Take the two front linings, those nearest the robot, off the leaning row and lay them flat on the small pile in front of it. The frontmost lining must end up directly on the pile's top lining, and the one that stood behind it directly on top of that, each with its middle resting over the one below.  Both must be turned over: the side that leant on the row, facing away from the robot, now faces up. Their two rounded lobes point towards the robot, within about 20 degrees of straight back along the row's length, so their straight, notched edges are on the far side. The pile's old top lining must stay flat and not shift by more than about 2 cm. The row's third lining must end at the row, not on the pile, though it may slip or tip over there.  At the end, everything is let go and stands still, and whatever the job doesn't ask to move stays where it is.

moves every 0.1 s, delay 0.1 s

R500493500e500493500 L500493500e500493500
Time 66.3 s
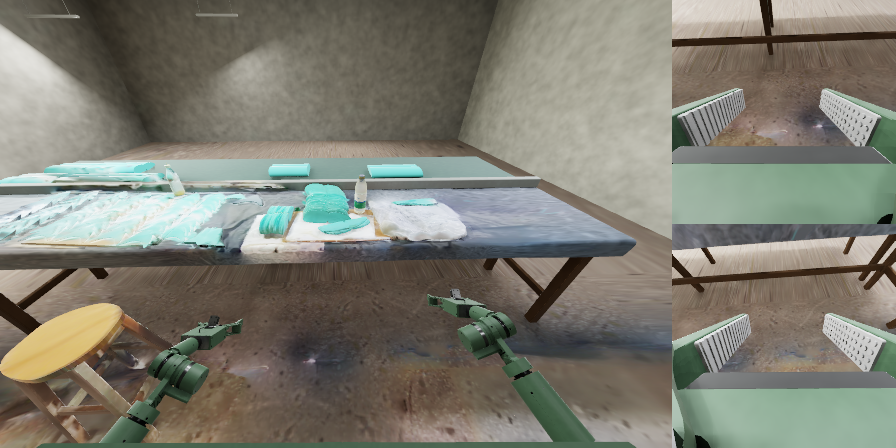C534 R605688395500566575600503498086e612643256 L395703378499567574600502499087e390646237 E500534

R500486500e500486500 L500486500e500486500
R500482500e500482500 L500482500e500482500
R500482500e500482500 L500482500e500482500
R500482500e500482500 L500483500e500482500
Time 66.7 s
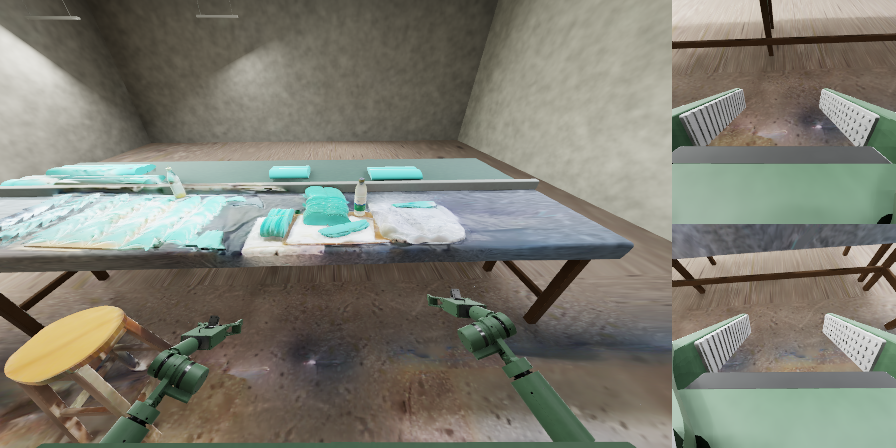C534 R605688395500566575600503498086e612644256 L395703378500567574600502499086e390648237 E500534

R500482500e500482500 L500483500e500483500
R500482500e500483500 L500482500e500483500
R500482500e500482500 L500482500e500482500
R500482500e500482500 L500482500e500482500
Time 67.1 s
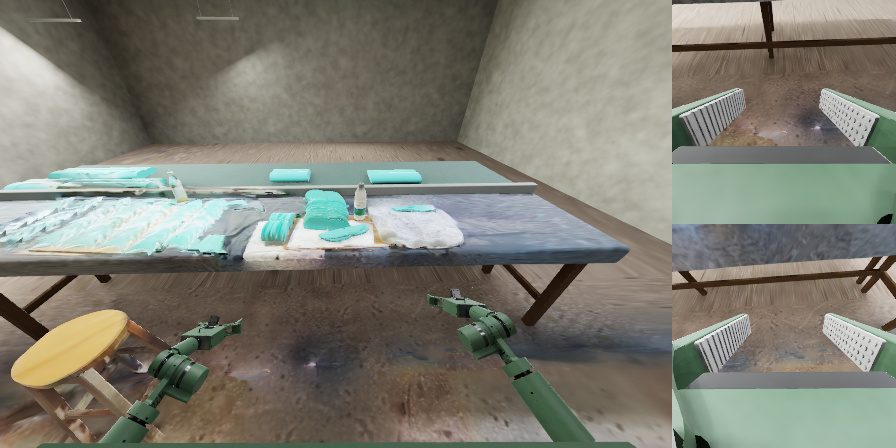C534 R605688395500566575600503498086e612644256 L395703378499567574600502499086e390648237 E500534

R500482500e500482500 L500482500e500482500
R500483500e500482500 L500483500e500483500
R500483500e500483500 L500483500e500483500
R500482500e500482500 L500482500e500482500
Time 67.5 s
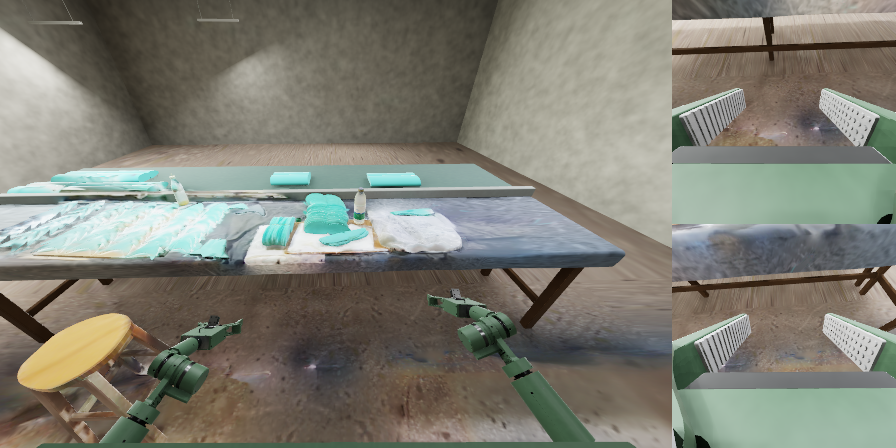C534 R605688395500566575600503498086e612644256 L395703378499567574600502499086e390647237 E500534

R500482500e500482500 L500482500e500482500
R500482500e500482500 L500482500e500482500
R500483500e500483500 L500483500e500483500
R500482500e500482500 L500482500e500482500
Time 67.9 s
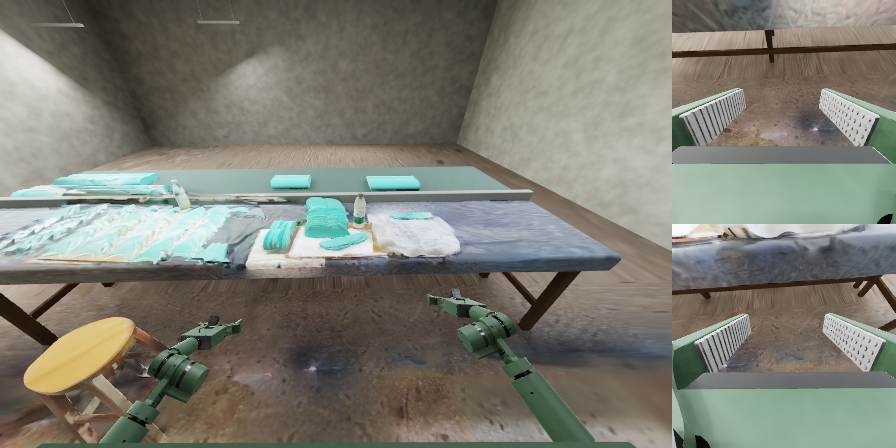C534 R605688395500566575600503498086e612644256 L395703378500567574600502499086e390647237 E500534

R500482500e500482500 L500482500e500482500
R500482500e500482500 L500482500e500482500
R500483500e500483500 L501483500e500483500
R500483500e500483500 L500483500e500483500
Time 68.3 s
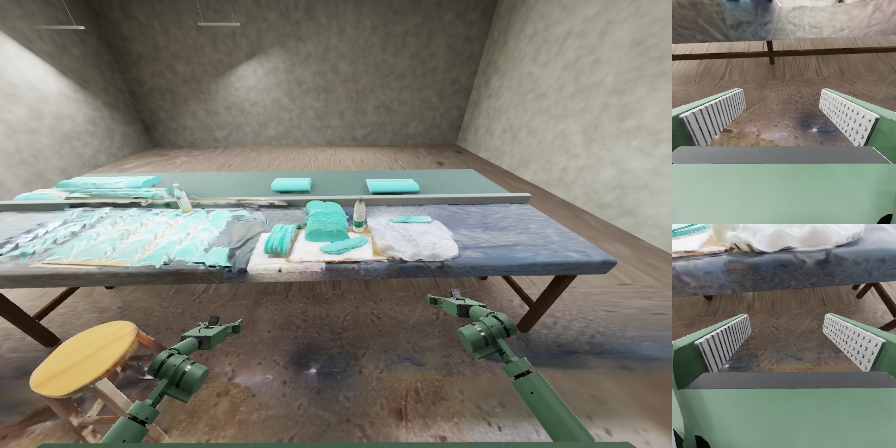C534 R605688395500566575600503498086e612644256 L395703378500567574600502499086e390648237 E500534

R500482500e500482500 L500482500e500482500
R500488500e500488500 L500488500e500488500
R500495500e500495500 L500495500e500495500
Re500499500 Le500499500
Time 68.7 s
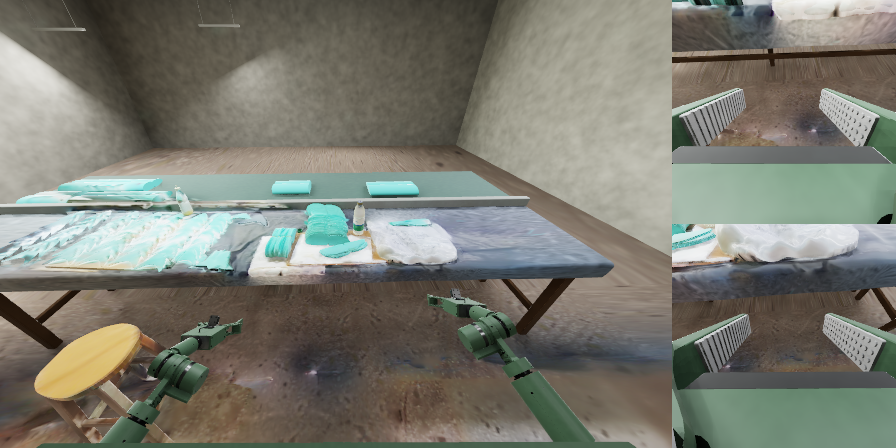C534 R605688395500566575600503498086e612644256 L395703378499567574600502499086e390648237 E500534

Re500499500 Le500499500
Re500499500 Le500499500
Re500499500 Le500499500
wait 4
R498499498499501501500 L507499496500502500496
R495499497498503501500 L514498491500504500500
R492498495496504502493 L525496483501507499490
R489498493495505503493e507496509 L534495478501509499492
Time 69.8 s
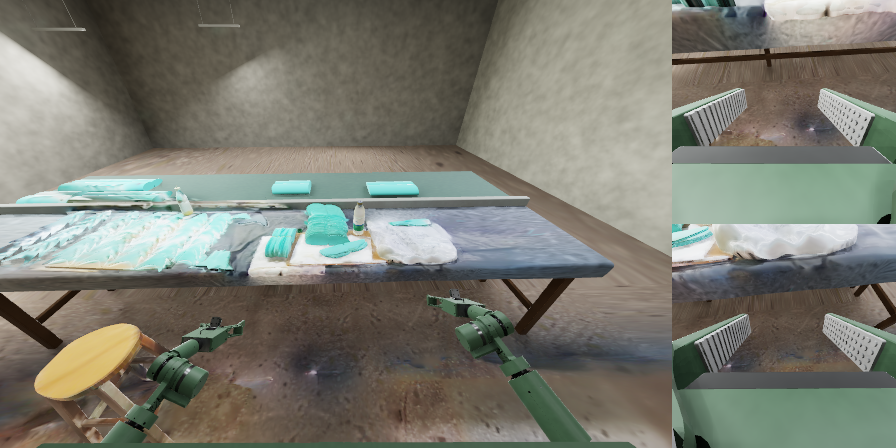C534 R603688393502569572600504494085e610644258 L402702374505566575600501493081e389647233 E500534

R486496491495507503488e504495511 L543495471500511500487
R485497489493508503493 L550493467501514499492
R481496489492509504490 L552494465501515499486
R481495488492509504494 L553494465501514499492
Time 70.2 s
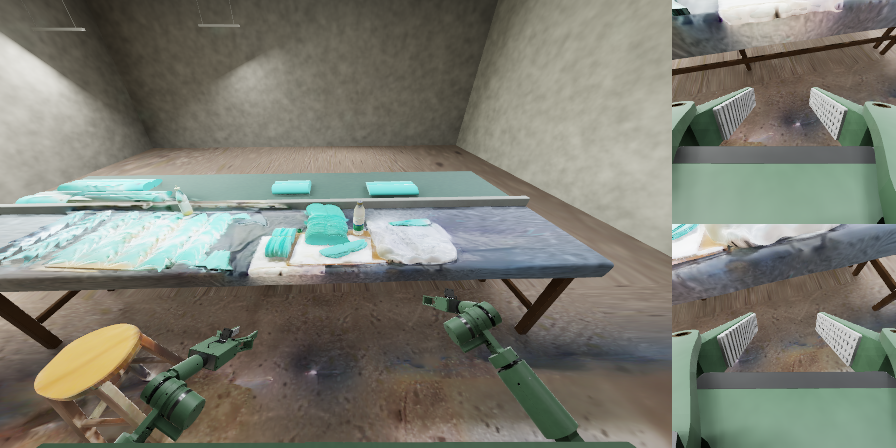C534 R596687388507577563598508480070e607642263 L423699361520565573596500473064e387646224 E500534

R481496489493509505489 L554493465501514499486
R481497488493509505493 L554493464501515499491
R481496488492509504489 L554493465501515499486
R481496488492509504494 L553493465501515499492
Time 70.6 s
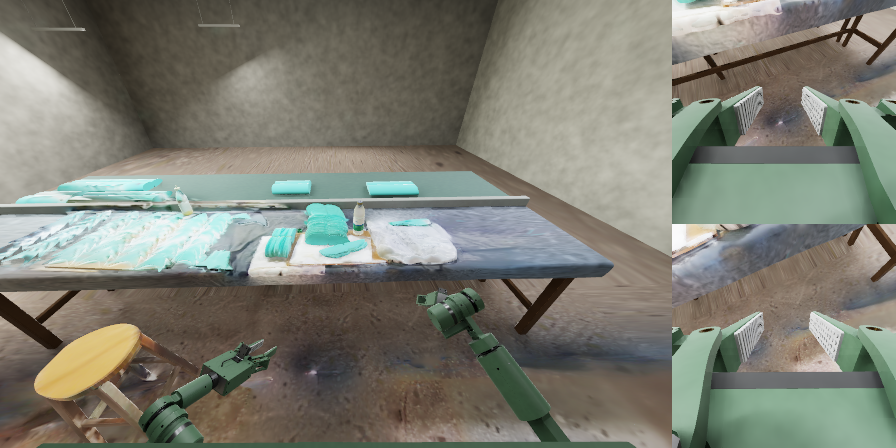C534 R588686382510585552593511465057e597640269 L448695346538563568588499452047e385645217 E500534

R481495489493509505489 L554492465501515499486
R481496489492509505493 L553492465501514499492
R481496488492509504489 L553492465502514499486
R481496488492509504494 L553492465502515499492
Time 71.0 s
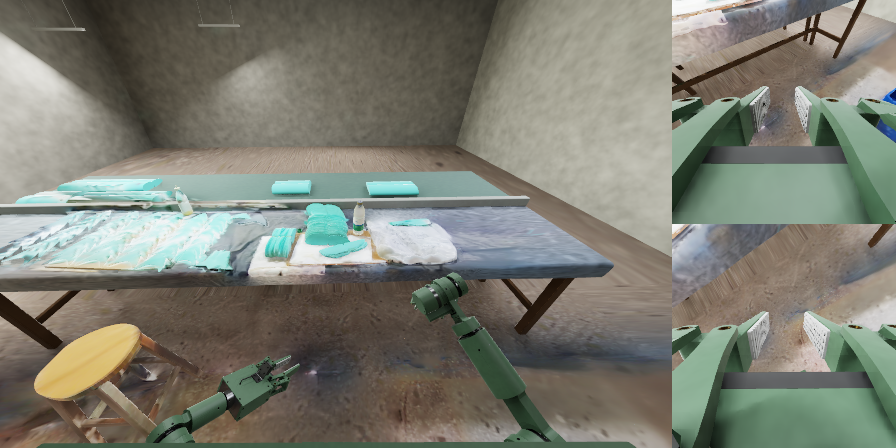C534 R579685376510592537585511449041e587635277 L475692328555561558573499431027e384645217 E500534

R481496488492509504489 L554492465501515499486
R481496488492509504494 L553492466501515499492
R482496489493509504490 L552491467501514498487
R482496489493508504495 L552492467501514499493
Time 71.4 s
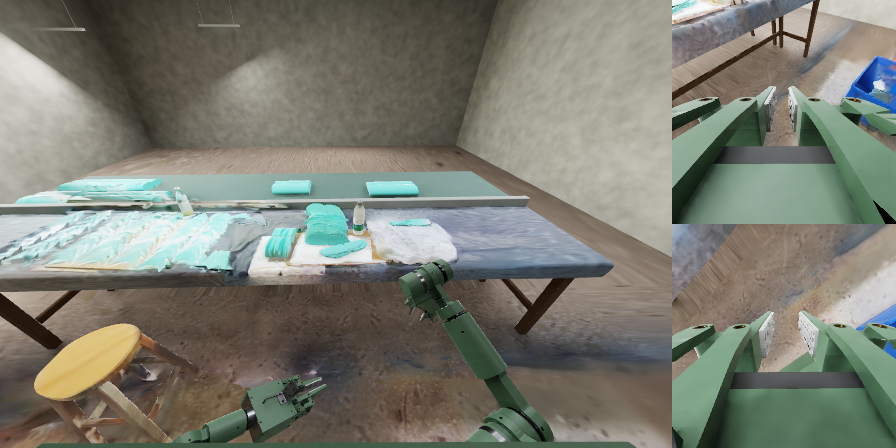C534 R571684370509597524576509436029e581630282 L498689313568559544555499417009e387646220 E500534

R486497491494507504492 L544493472501512499494
R489497493495506503500 L536493478502510499500e521502498
R492498495497504502500 L525495485501507500494e522500492
R494498497498502501500 L516497490500504499500
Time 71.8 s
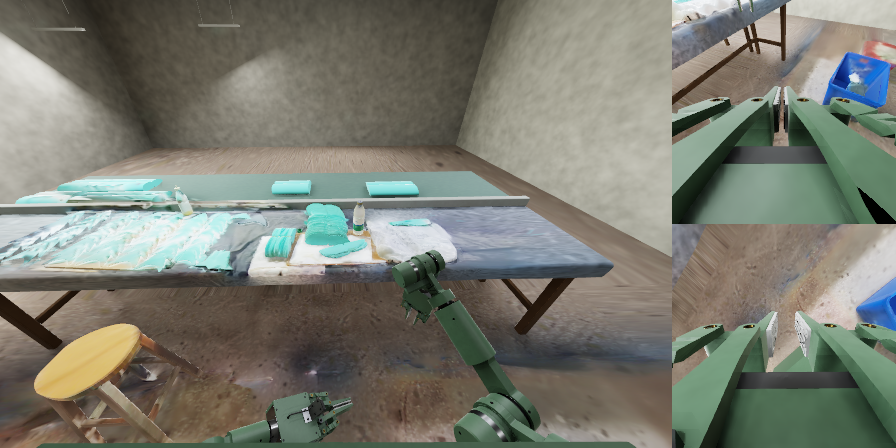C534 R567683367507598518571508430023e578627285 L511687305573558536544500410000e392648221 E500534

R497499498 L508498495
L502499499e504499496
Le504499496
hold
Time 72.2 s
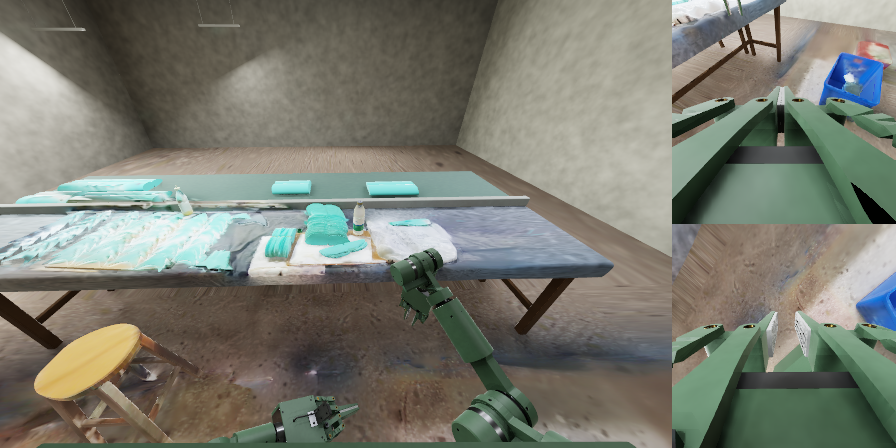C534 R567683367507598516571507429023e577626286 L514686303574557535543500410000e395648221 E500534

hold
R498500500500501501500e501500500
R493501499499502502500e502499501
R487502498498503504500e503498503
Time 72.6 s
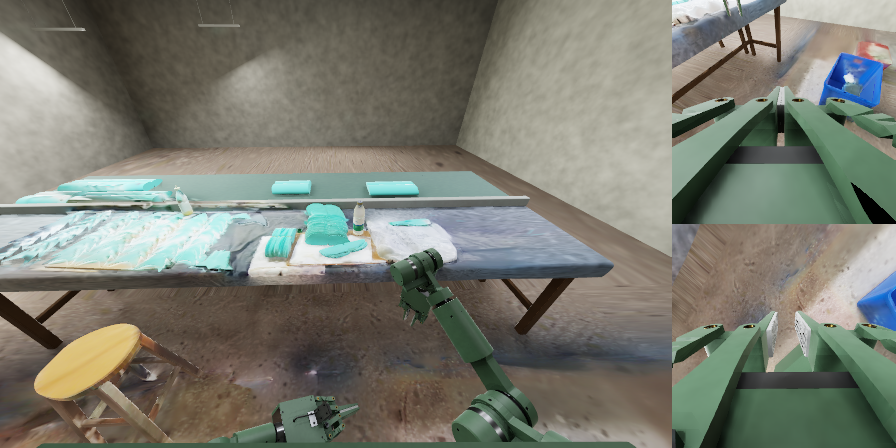C534 R565684366505599515569507428023e578626286 L514686303574557535543500410000e395648220 E500534

R481502497498504506500e504497505
R476503495496505507500e505496506
R473504492494506508500e506494508
R471503489493508509500e507495508
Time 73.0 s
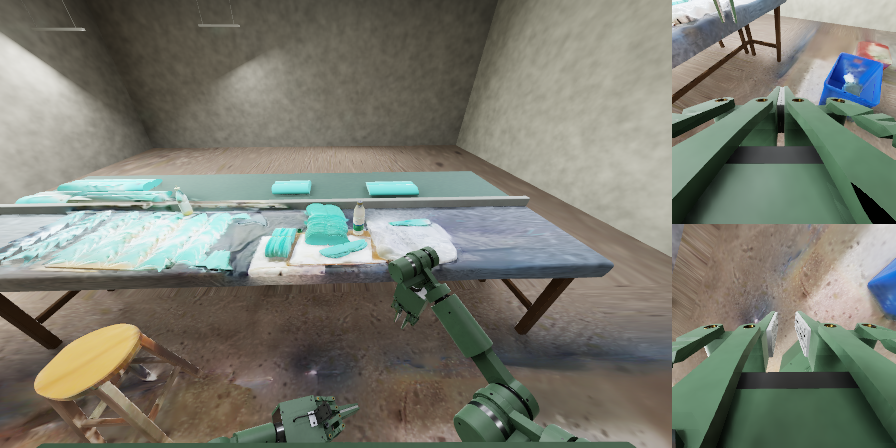C534 R552685363493600507560510421023e580624290 L514686303574557535543500409000e395648220 E500534

R470503486492510509500e508494509
R470502483490511509500e509493509
R471500480488511509500e509492510
R472498478487512508500e509491510
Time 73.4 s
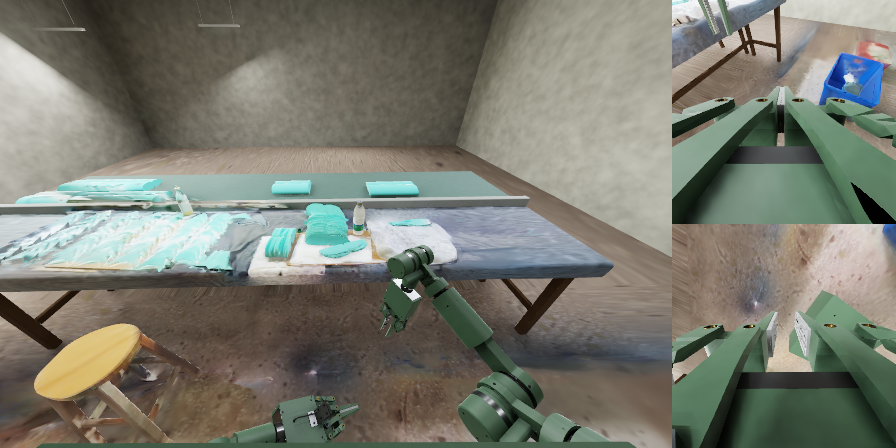C534 R540686355481598495547505412023e583621293 L514686303574557535543500409000e395648220 E500534

R474497476486514507500e509491510
R476495476485514506500e509491510
R479492476484514505500e509489511
R482490477484514504500e508490510
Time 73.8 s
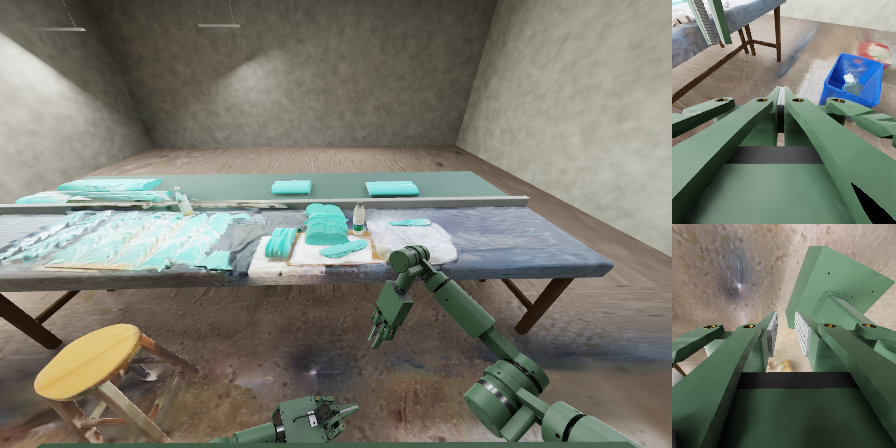C534 R527683343467591475524483404023e587617298 L514686303574557535543500409000e395648220 E500534

R484490479484513503500e507490509
R485488480485512502500e506490508
R487487483486511501500e506492507
R489489487488510501500e505492506
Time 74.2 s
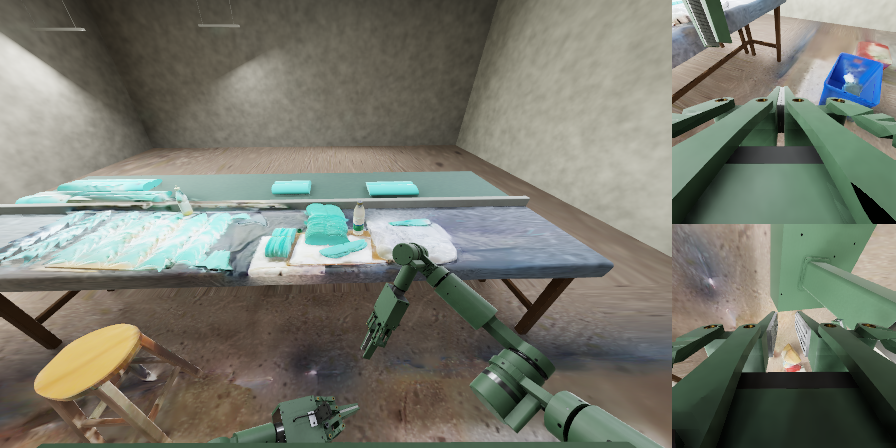C534 R521679335459583463509463407023e590614301 L514686303574557535543500409000e395648220 E500534

R493491491491508501500e505495504
R496493493493505500500e503495503
R498495496496503500500e501496503
R499498499e500499501
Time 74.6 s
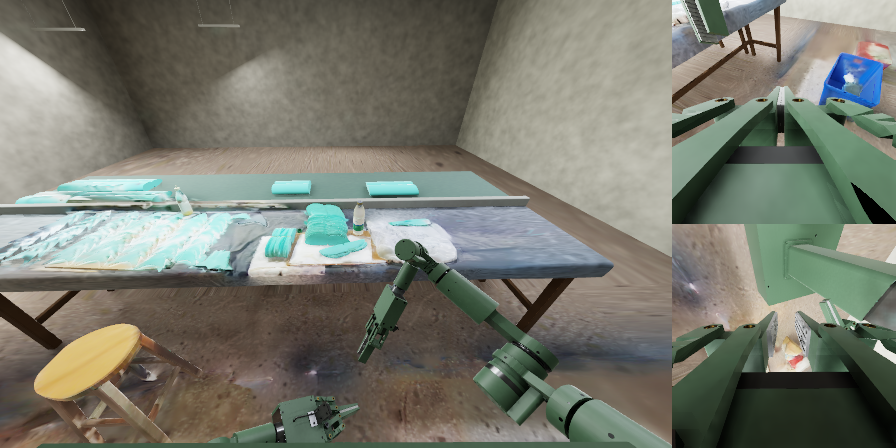C534 R519676332455579458501454411023e592612302 L514686303574557535543500409000e395648220 E500534

hold
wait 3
B505501500
B510502500
B515503500
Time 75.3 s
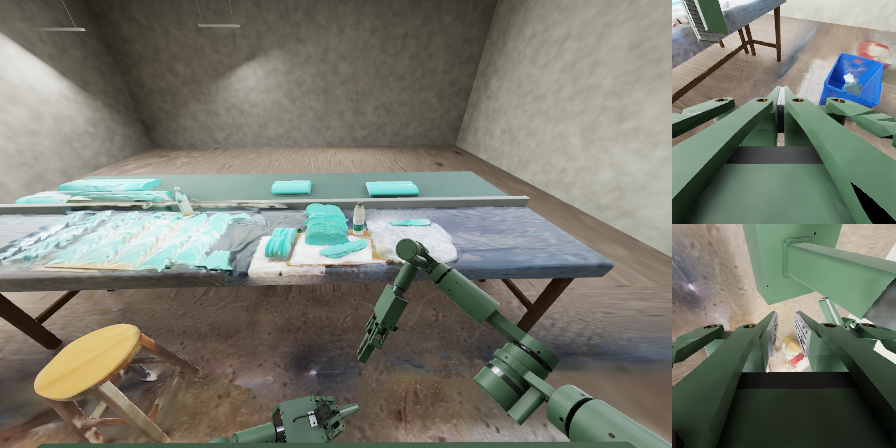C534 R519676332455579458500453412023e592612303 L514686303574557535543500409000e395648221 E500534

B518503500
B519504500
B519504500
B519505500
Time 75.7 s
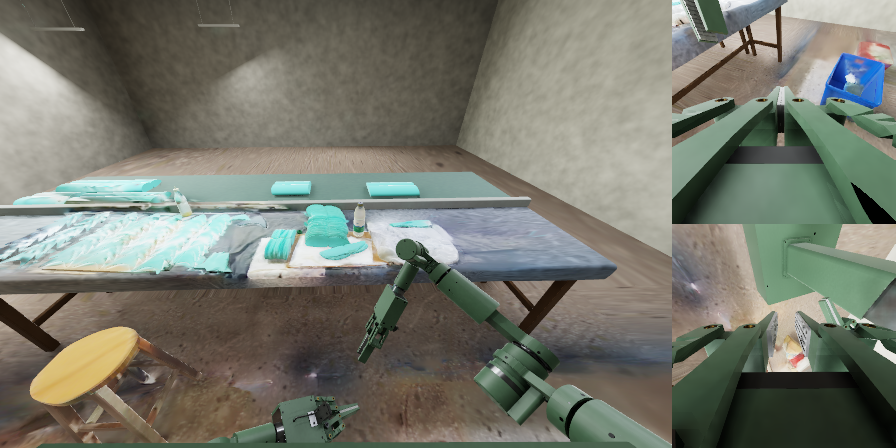C534 R519676332455579458500453412023e592612302 L514686303574557535543500409000e395648220 E500534

B519505500
B519505500
B519504500
B519504500
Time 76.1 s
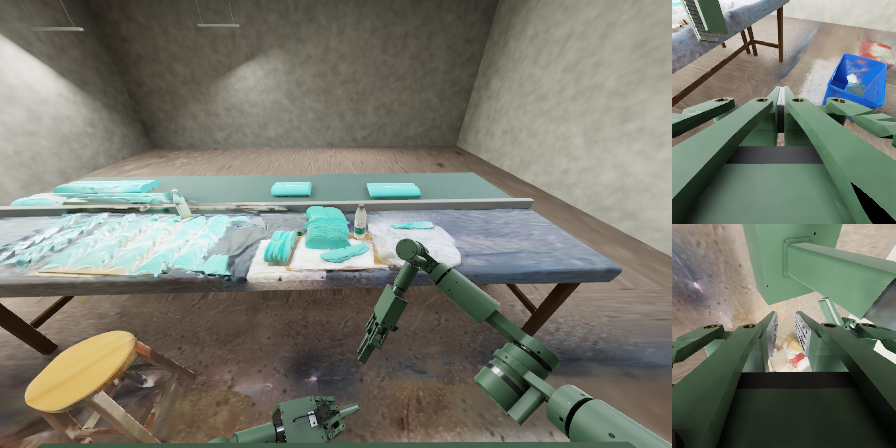C534 R519676332455579458500453412023e592612302 L514686303574557535543500409000e395648220 E500534

B519504501
B519505500
B519505500
B519505500
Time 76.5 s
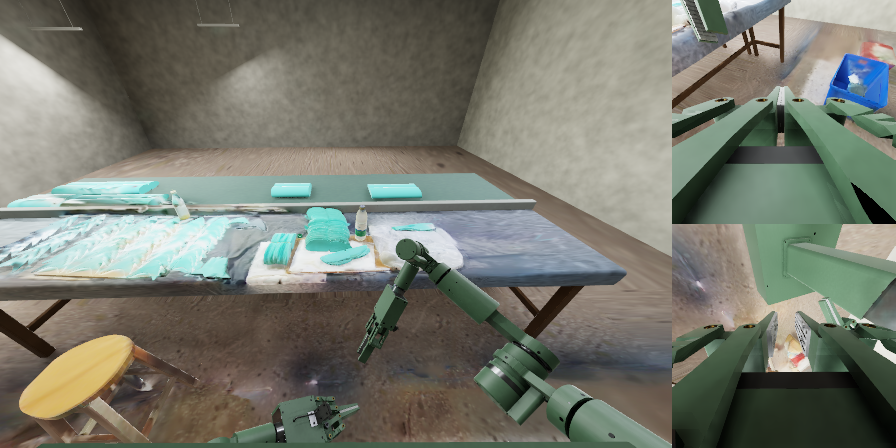C534 R519676332455579458500453412023e592612302 L514686303574557535543500409000e395648220 E500534

B519504500
B519504500
B519504500
B519505500
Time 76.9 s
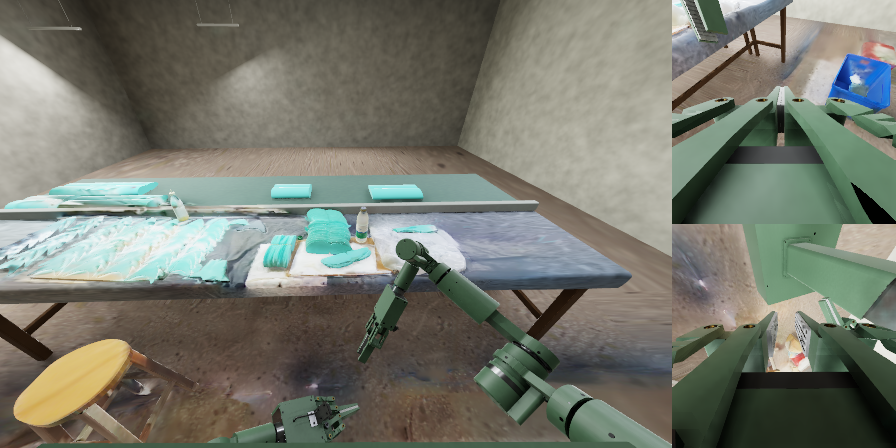C534 R519676332455579458500453412023e592612302 L514686303574557535543500409000e395648220 E500534

B519505500
B519505500
B520504500
B519504500
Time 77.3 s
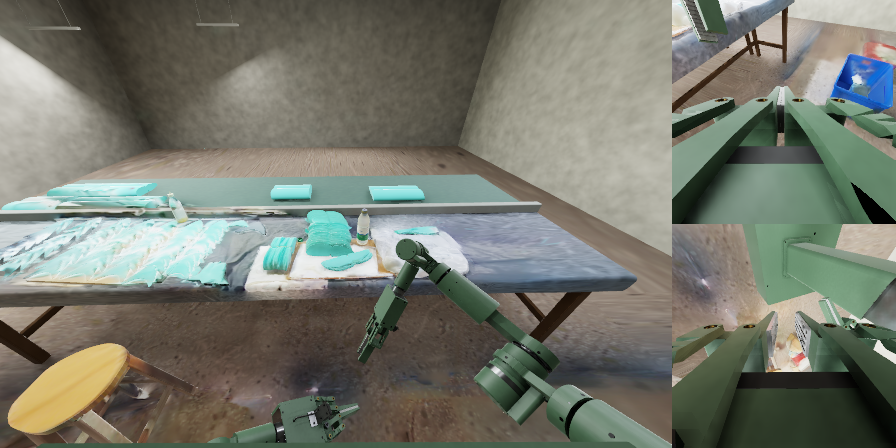C534 R519676332455579458500453412023e592612302 L514686303574557535543500409000e395648220 E500534

B520504501
B519505500
B519505500
B519505500
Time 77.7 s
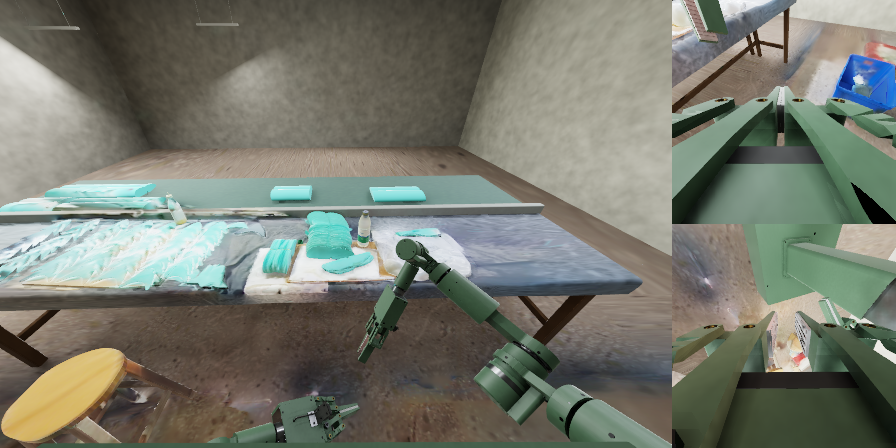C534 R519676332455579458500453412023e592612302 L514686303574557535543500409000e395648220 E500534

B519504500
B519504500
B519504500
B519505500
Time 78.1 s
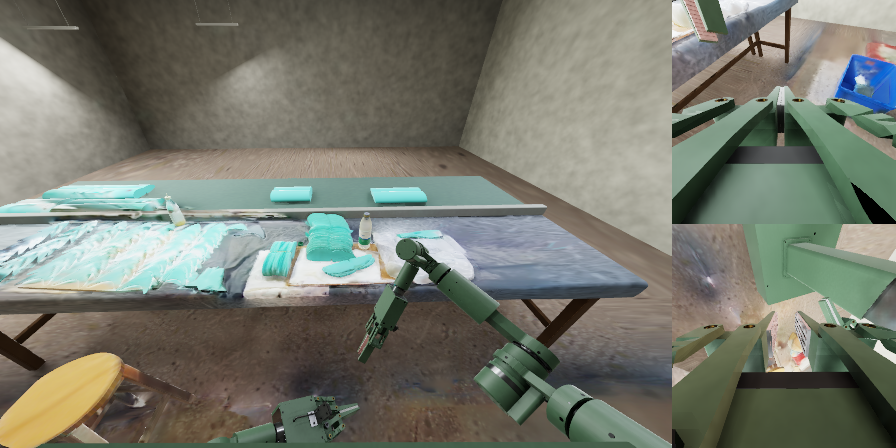C534 R519676332455579458500453412023e592612302 L514686303574557535543500409000e395648220 E500534

B519505500
B519505500
B519505501
B519504500
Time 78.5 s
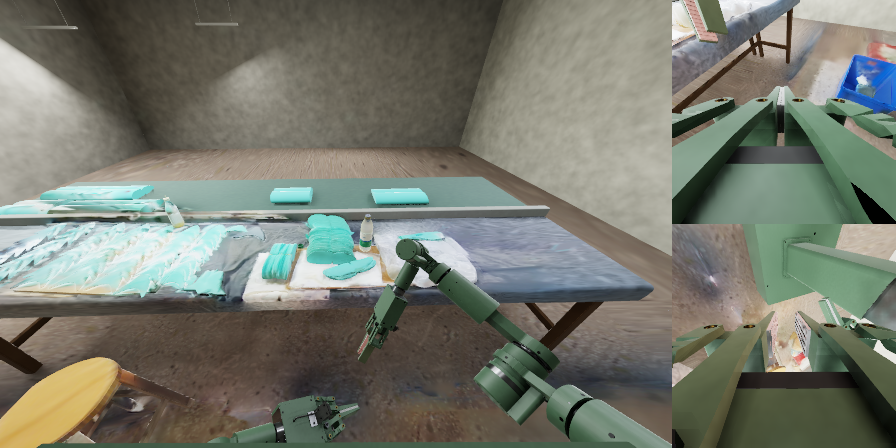C534 R519676332455579458500453412023e592612302 L514686303574557535543500409000e395648220 E500534

B519504500
B519504500
B520504500
B520505500
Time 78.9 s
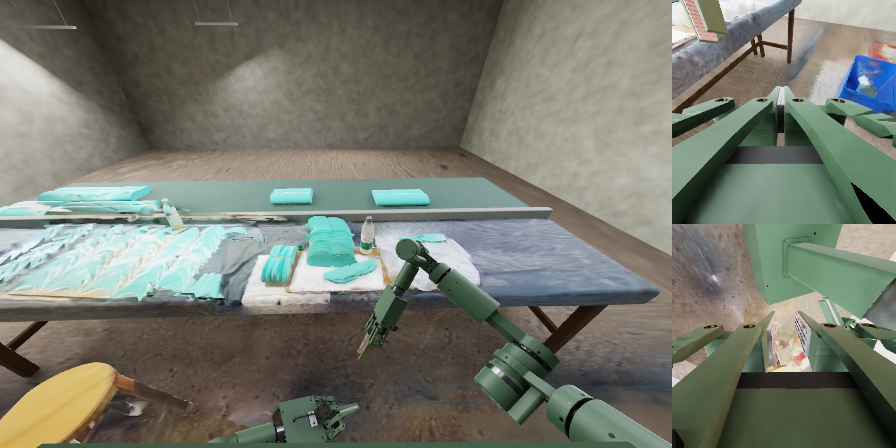C534 R519676332455579458500453412023e592612302 L514686303574557535543500409000e395648221 E500534

B520505500
B519505500
B519505500
B519504501
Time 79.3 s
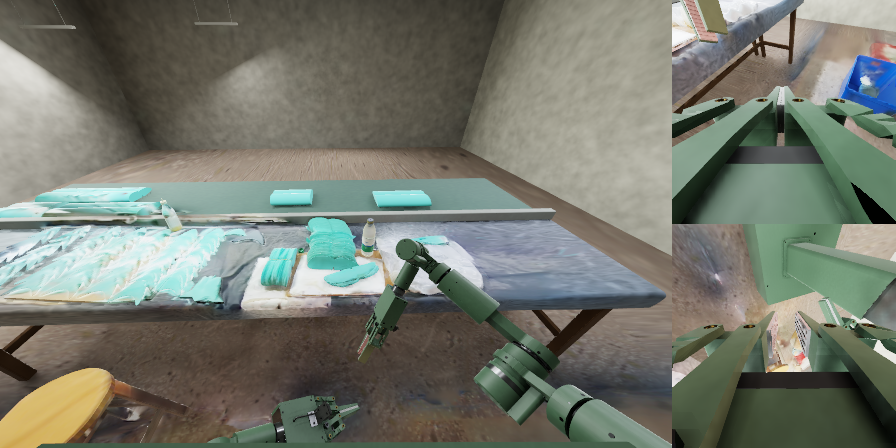C534 R519676332455579458500453412023e592612302 L514686303574557535543500409000e395648220 E500534

B519504501
B519504500
B519505500
B519505500
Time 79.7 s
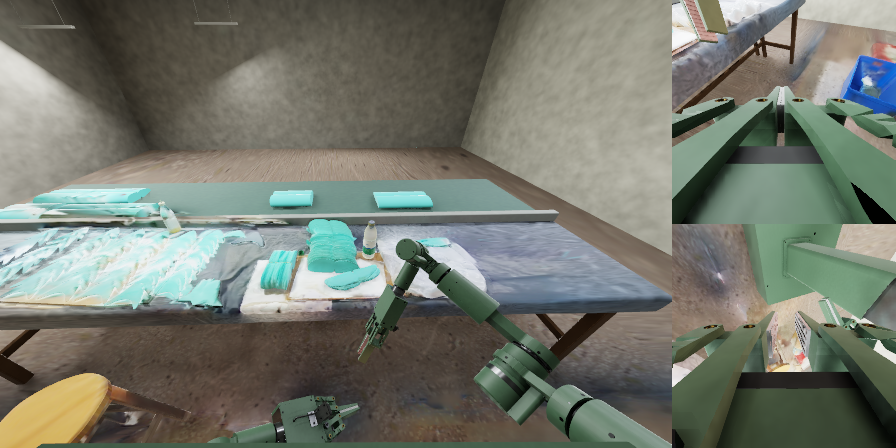C534 R519676332455579458500453412023e592612302 L514686303574557535543500409000e395648220 E500534

B519505500
B519504500
B519504500
B519504501
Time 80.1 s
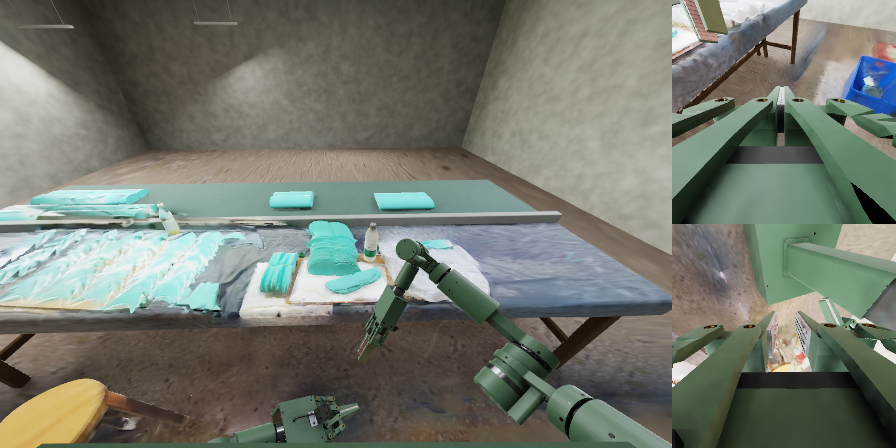C534 R519676332455579458500453412023e592612302 L514686303574557535543500409000e395648220 E500534

B519505501
B519505500
B519505500
B519504500
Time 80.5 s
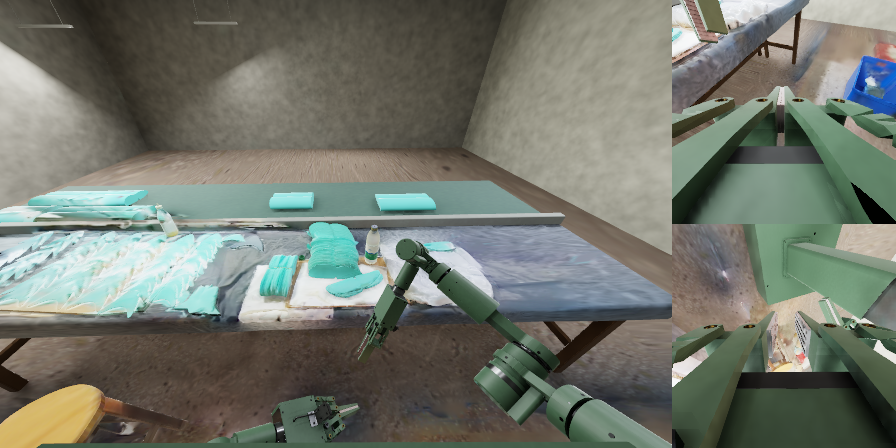C534 R519676332455579458500453412023e592612302 L514686303574557535543500409000e395648220 E500534

B519504500
B519504500
B519505501
B519505501
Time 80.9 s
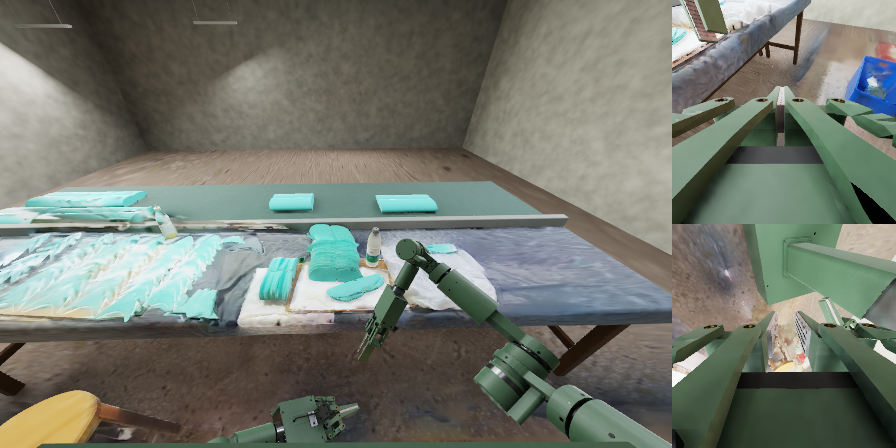C534 R519676332455579458500453412023e592612302 L514686303574557535543500409000e395648220 E500534

B519505500
B519504500
B519504500
B519504500
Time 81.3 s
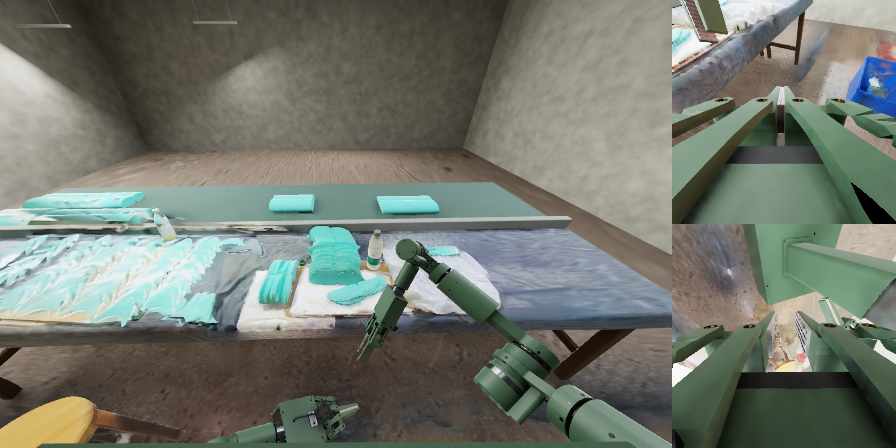C534 R519676332455579458500453412023e592612302 L514686303574557535543500409000e395648220 E500534

B519505500
B519505500
B519505500
B519505501
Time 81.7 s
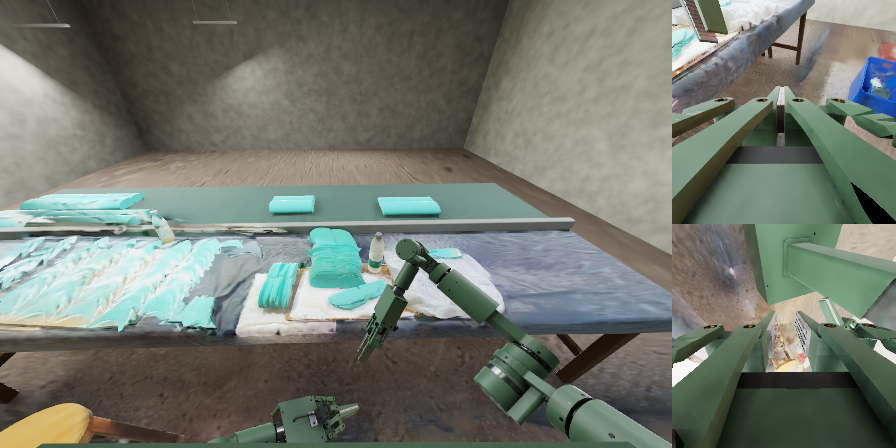C534 R519676332455579458500453412023e592612302 L514686303574557535543500409000e395648220 E500534

B519504501
B519504500
B519504500
B520505500
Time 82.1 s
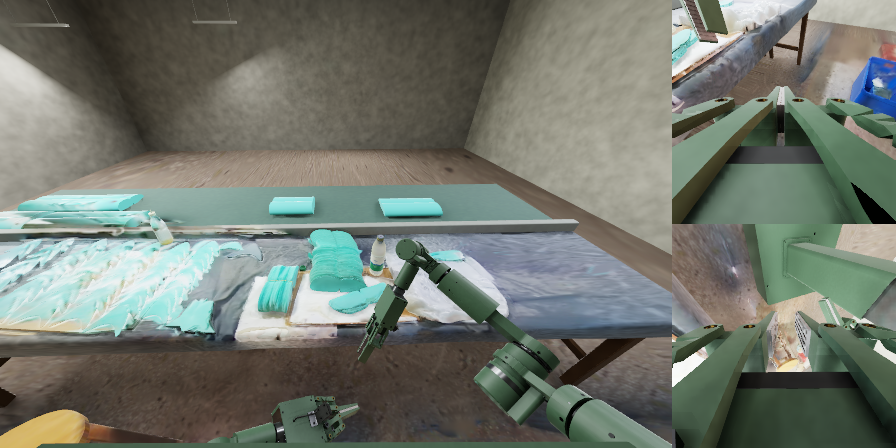C534 R519676332455579458500453412023e592612302 L514686303574557535543500409000e395648220 E500534

B520505500
B520505501
B519504501
B519504500
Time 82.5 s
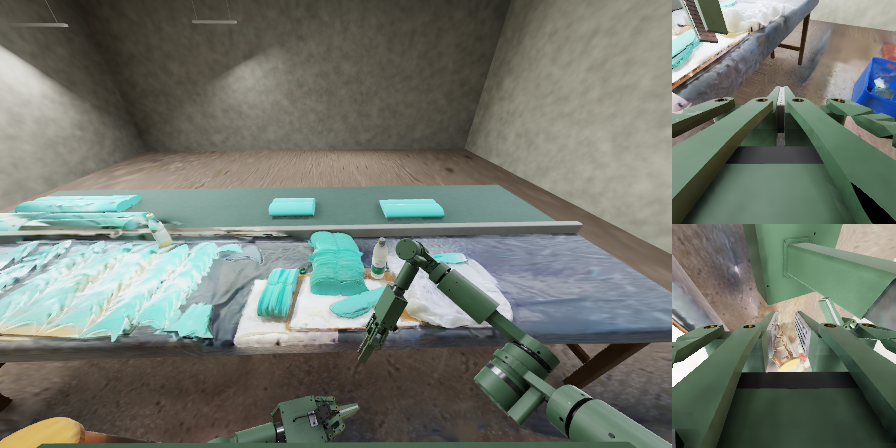C534 R519676332455579458500453412023e592612302 L514686303574557535543500409000e395648220 E500534

B519504500
B519505500
B519505500
B519505501
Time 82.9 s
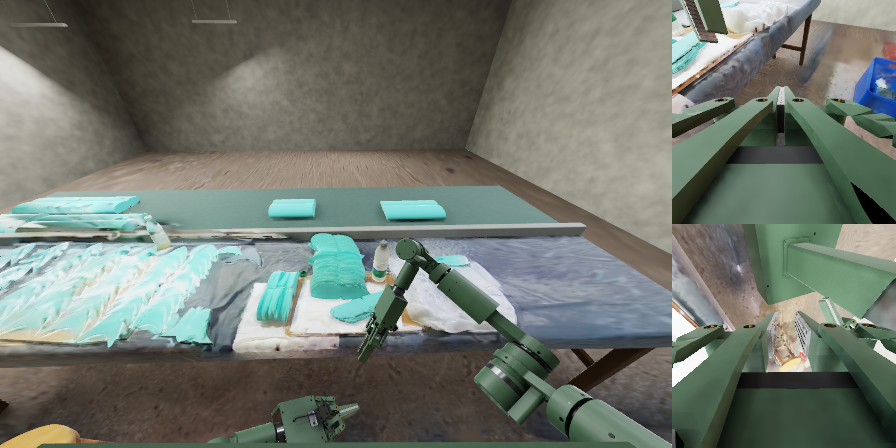C534 R519676332455579458500453412023e592612302 L514686303574557535543500409000e395648220 E500534

B519504501
B519504500
B519504500
B519505500
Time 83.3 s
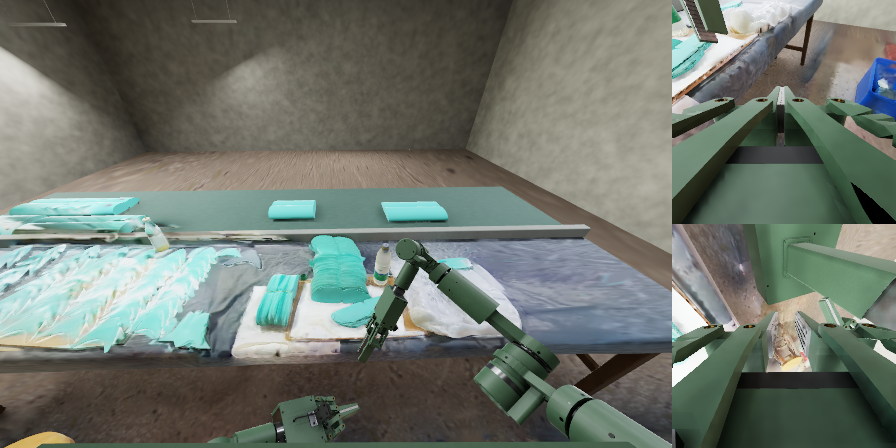C534 R519676332455579458500453412023e592612302 L514686303574557535543500409000e395648220 E500534

B519505500
B519505500
B519505501
B519504500
